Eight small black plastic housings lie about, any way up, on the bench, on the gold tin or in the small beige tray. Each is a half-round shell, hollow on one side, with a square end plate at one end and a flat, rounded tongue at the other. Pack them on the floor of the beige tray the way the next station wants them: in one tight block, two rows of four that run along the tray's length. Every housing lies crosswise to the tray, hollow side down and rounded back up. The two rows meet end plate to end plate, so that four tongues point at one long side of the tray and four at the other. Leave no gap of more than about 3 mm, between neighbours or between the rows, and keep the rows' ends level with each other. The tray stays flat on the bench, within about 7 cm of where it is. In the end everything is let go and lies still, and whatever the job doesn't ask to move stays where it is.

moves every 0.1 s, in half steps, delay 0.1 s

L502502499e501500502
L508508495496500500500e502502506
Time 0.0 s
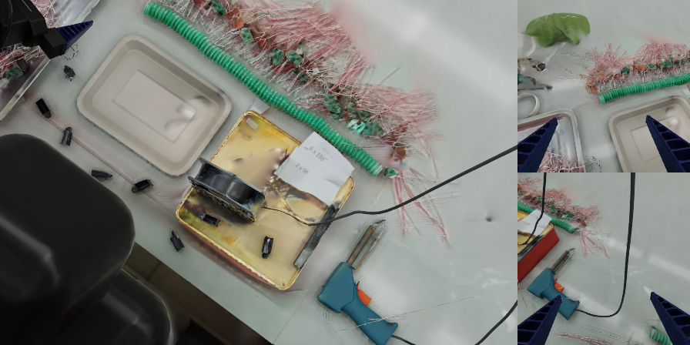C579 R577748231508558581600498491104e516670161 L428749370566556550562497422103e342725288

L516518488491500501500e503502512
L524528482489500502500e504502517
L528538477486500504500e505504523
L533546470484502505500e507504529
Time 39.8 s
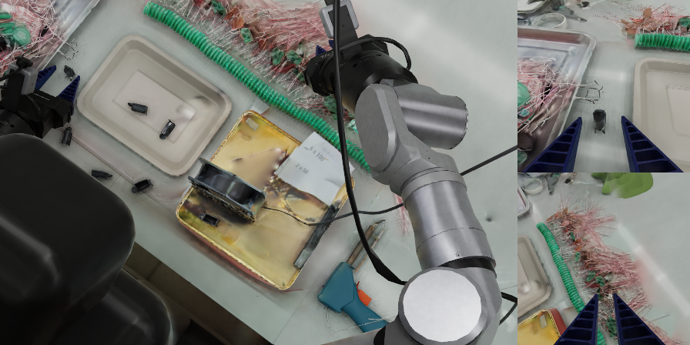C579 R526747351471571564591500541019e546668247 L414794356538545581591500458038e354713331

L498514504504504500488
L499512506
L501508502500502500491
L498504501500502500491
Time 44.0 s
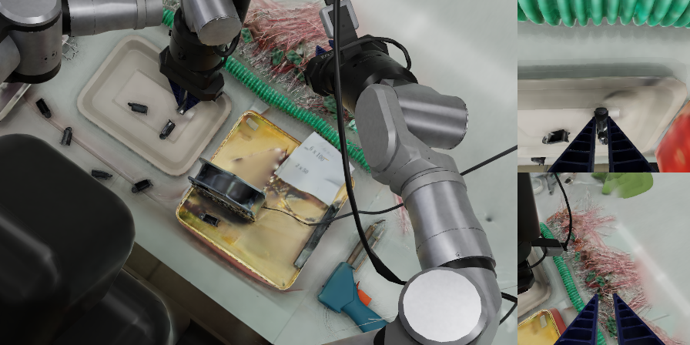C579 R526748351471571564591500541019e546668247 L467798339482595473582500443014e427707339

L498502501500500500514
L498502501500500500507
hold
hold
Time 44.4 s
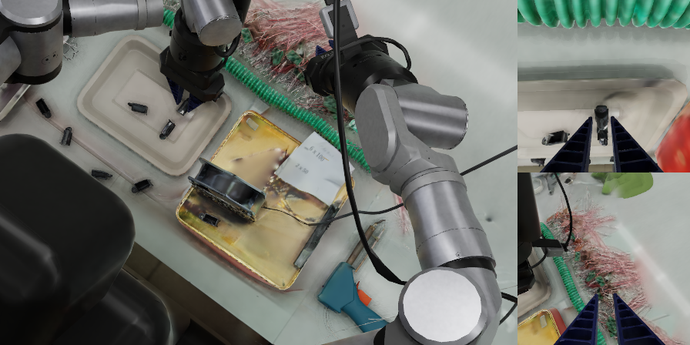C579 R526748351471571564591500541019e546668247 L467798339481595473582500442022e427707339

hold
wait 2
L500494500
L500488500
L502478499
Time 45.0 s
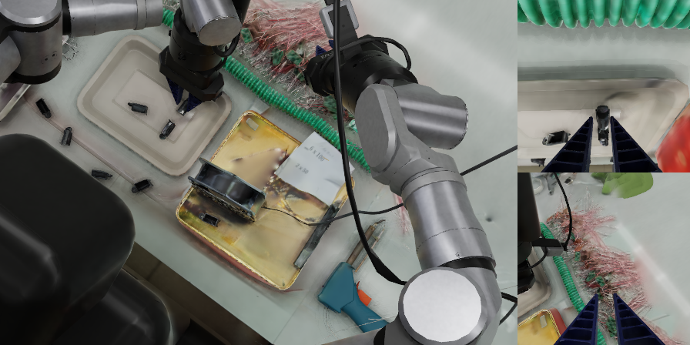C579 R526748351471571564591500541019e546668247 L467798340481595474582500443022e426706339

L503470498
L504468500499500498529
L503468498499500498528
L502456499500500500518
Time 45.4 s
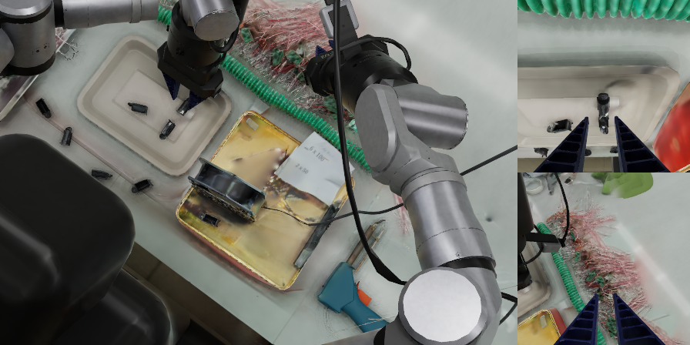C579 R526748351471571564591500541019e546668247 L467792340482595474582500443046e424704342

L503442498
L503460498
L503486498
L501498497
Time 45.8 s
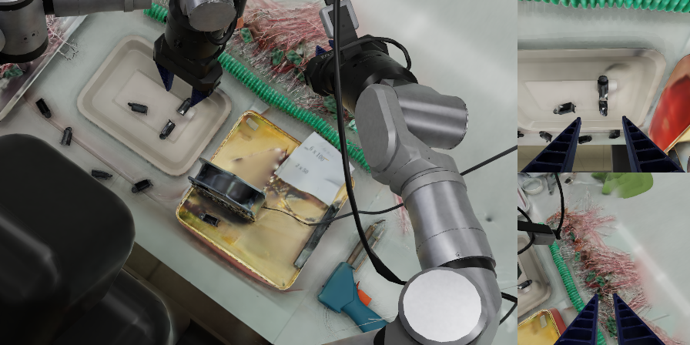C579 R526748351471571564591500541019e546668247 L467785340482595474582500443049e422701344

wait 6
L496498505502504499500e497496502
L484496520506510498500e487486513
L465494539511520498500e472470523
L441494549513528499500e457456532
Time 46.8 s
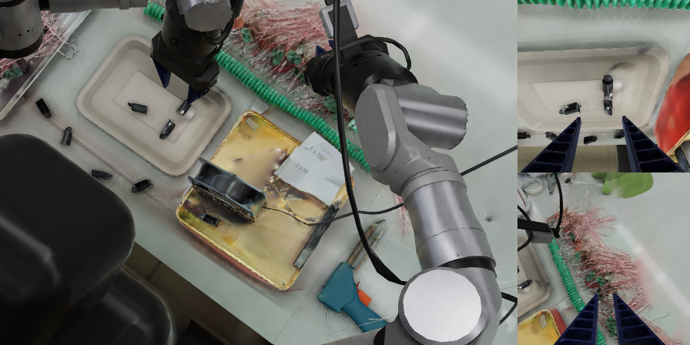C579 R526748351471571564591500541019e546668247 L464784343481596478578501437049e418697347

L414494548513532501500e443444537
L385494535509534506500e432438534
L363496519502532511500e426434528
L346496496494526513500e421434522
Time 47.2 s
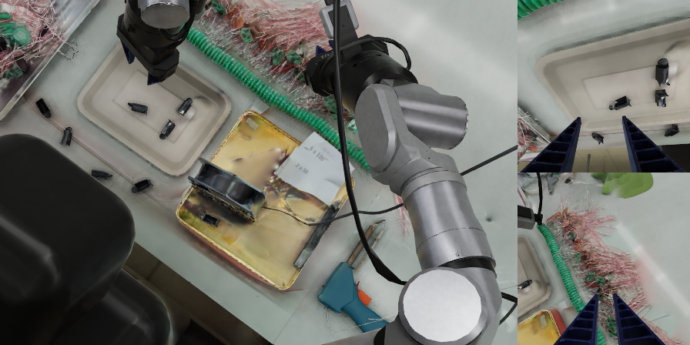C579 R526748351471571564591500541019e546668247 L442783351474596489562507422049e406686353

L341494474487520513500e420436513
L349490454483514511500e423444506
L370488445482506509500e433454500
L403490445483502506500e450466496
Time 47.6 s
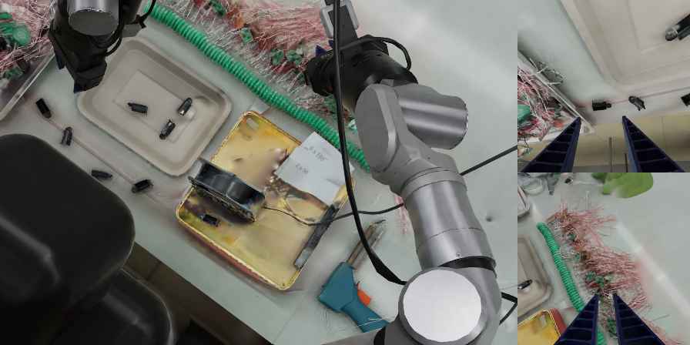C579 R526748351471571564591500541019e546668247 L415782345467593483553504416049e393676355

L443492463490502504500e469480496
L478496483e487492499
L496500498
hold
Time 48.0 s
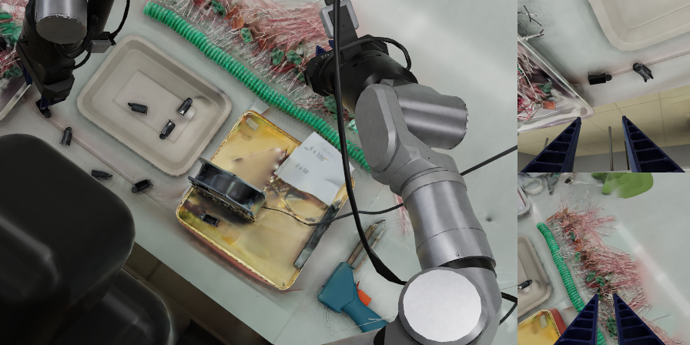C579 R526748351471571564591500541019e546668247 L405780339464591478552500415049e387672355

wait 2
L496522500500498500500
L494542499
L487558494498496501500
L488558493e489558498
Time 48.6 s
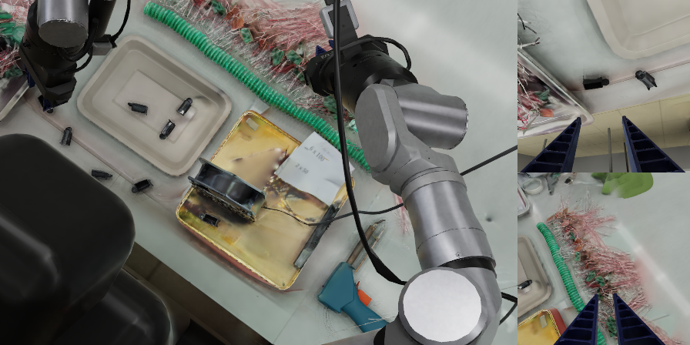C579 R526748351471571564591500541019e546668247 L405787339465591477554500416049e387676355

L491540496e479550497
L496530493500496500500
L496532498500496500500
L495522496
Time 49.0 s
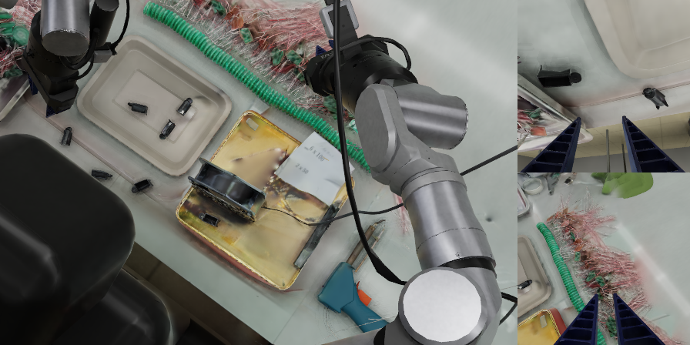C579 R526748351471571564591500541019e546668247 L403795338465591477555500417049e386684354

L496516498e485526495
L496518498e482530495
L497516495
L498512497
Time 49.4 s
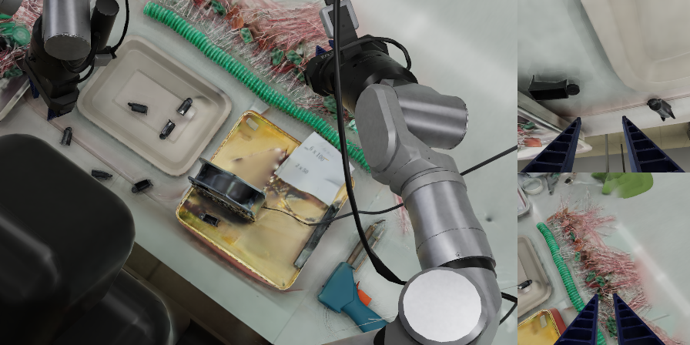C579 R526748351471571564591500541019e546668247 L402798338465591476556500417049e385688354

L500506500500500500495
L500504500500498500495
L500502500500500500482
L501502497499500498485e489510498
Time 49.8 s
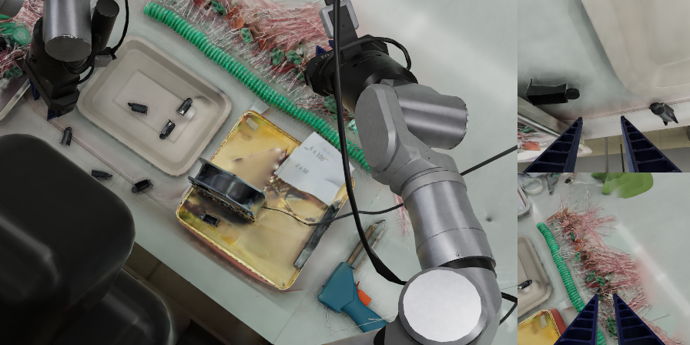C579 R526748351471571564591500541019e546668247 L402799338465591476556500417040e385689354

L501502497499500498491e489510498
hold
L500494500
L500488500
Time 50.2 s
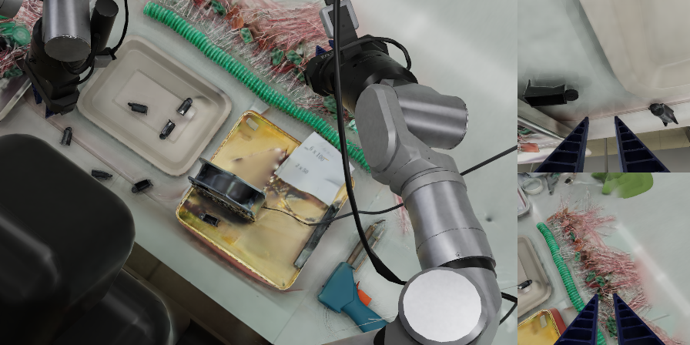C579 R526748351471571564591500541019e546668247 L402799338465591476556499417031e383690353

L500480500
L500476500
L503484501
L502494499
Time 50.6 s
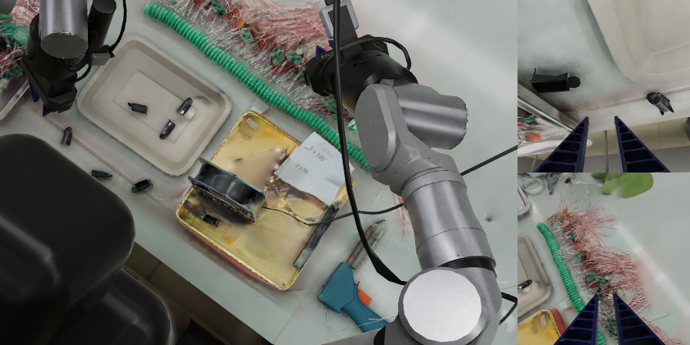C579 R526748351471571564591500541019e546668247 L402795338465591476556499417031e383688354

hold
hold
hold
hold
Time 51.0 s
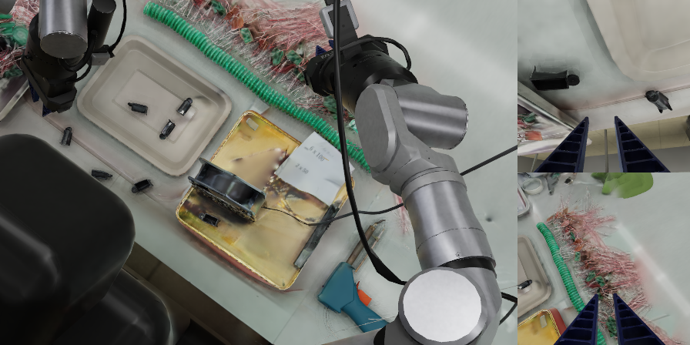C579 R526748351471571564591500541019e546668247 L402795338465591476556499417031e382688354

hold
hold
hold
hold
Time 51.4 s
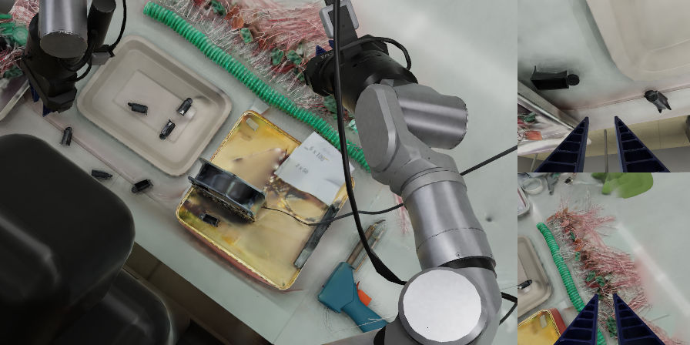C579 R526748351471571564591500541019e546668247 L402795338465591476556499417031e381687354

L505498511507484500500
L508494523513470499500
L511494529516466495500
L512494526516464495500
L510494520514466496500
